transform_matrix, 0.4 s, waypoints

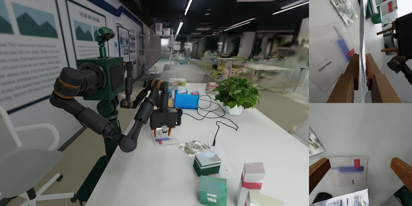R 402 -259 117, -4 8 -100, -95 -30 1, 72. L 393 -57 141, 27 -82 -50, -21 -55 81, 6. Camera 429 -985 567, -9 94 -34, 100 10 0
right matrix: 0.303 -0.952 -0.035 0.402 -0.949 -0.304 0.081 -0.259 -0.088 0.009 -0.996 0.117; gripper: 0.072
left matrix: 0.941 -0.206 0.269 0.393 0.115 -0.554 -0.825 -0.057 0.319 0.807 -0.497 0.141; gripper: 0.006

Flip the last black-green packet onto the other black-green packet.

right matrix: 0.303 -0.952 -0.035 0.402 -0.949 -0.305 0.081 -0.259 -0.088 0.009 -0.996 0.117
left matrix: 0.962 0.023 0.270 0.393 0.244 -0.513 -0.823 -0.057 0.120 0.858 -0.499 0.142; gripper: 0.000
